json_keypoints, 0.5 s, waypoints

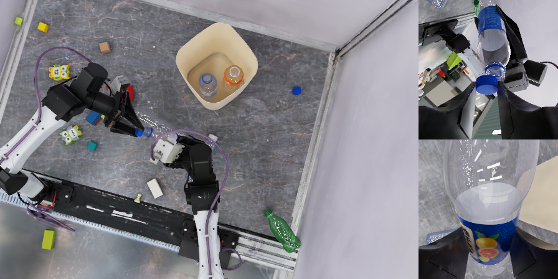R 284 -145 203, 43 64 -64, 90 -25 35, 47. L 287 -11 287, -9 -86 -51, 58 -46 67, 29. Camera 245 -237 1382, 6 2 -100, 27 -96 0
{"right": {"points": [232.6, -221.2, 279.5, 254.2, -136.1, 191.1, 314.7, -153.2, 214.9]}, "left": {"points": [297.8, 91.6, 347.3, 300.9, -22.6, 303.2, 272.6, -0.1, 270.1]}}

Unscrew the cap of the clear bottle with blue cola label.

{"right": {"points": [230.2, -223.1, 274.6, 270.2, -145.3, 191.7, 290.6, -151.0, 199.3]}, "left": {"points": [291.7, 100.8, 363.2, 290.3, -7.1, 309.8, 279.4, 1.9, 295.6]}}
